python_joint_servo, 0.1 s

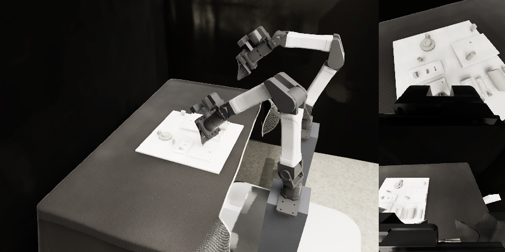R joints 0 72 71 -42 0 1, 331 -251 218, 73 0 -68, -1 -100 -1, 74. L joints -20 100 59 -9 1 1, 387 109 39, 60 -23 -76, -36 -93 -1, 10. Camera 22 1153 819, 33 -78 -53, -92 -39 0
right.servo_j([-0.004, 1.251, 1.236, -0.737, -0.007, 0.012])
right.gripper.move(0.074)
left.servo_j([-0.344, 1.740, 1.024, -0.154, 0.011, 0.018])
left.gripper.move(0.010)

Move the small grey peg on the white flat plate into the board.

left.servo_j([-0.344, 1.732, 1.033, -0.170, 0.011, 0.018])
left.gripper.move(0.025)
